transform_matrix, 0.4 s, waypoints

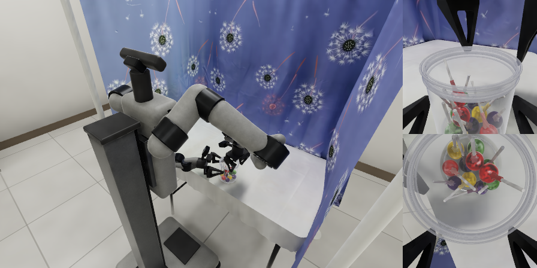R 320 -187 113, 0 -2 -100, 99 -14 0, 75. L 310 -115 76, 49 -87 -1, -87 -49 0, 87. Camera -353 -539 814, 63 54 -56, 65 -76 0
right matrix: 0.139 0.990 -0.005 0.320 0.990 -0.139 -0.018 -0.187 -0.019 -0.002 -1.000 0.113; gripper: 0.075
left matrix: 0.001 -0.872 0.489 0.310 -0.006 -0.489 -0.872 -0.115 1.000 -0.002 -0.005 0.076; gripper: 0.087

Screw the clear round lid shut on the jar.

right matrix: 0.130 0.991 0.003 0.321 0.991 -0.130 -0.003 -0.186 -0.002 0.004 -1.000 0.116; gripper: 0.090
left matrix: 0.002 -0.872 0.489 0.310 -0.005 -0.489 -0.872 -0.114 1.000 -0.001 -0.005 0.076; gripper: 0.084
